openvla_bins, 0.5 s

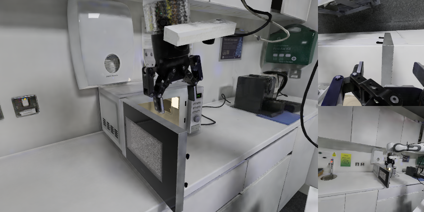R 43 1 432, 14 92 37, -83 31 -46, 87. Camera 442, 0 -95 -30

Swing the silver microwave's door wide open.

129 125 127 128 128 128 255
